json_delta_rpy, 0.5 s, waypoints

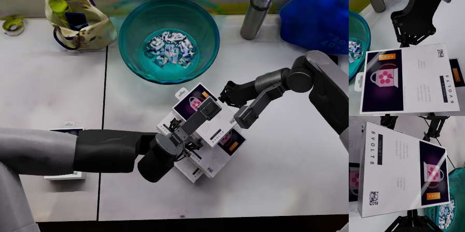R 483 -155 165, 7 65 -76, 62 57 54, 0. L 386 -56 162, 43 -30 -85, -73 -67 -13, 70. Camera 147 -9 1021, 32 -1 -95, -2 -100 0

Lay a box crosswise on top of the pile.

{"right": {"position": {"x": -2.6, "y": -16.3, "z": -9.5}, "rotation": {"roll": -0.4, "pitch": 0.2, "yaw": 2.1}}, "left": {"position": {"x": 12.3, "y": -29.2, "z": 1.6}, "rotation": {"roll": -1.5, "pitch": -1.9, "yaw": 1.8}}}
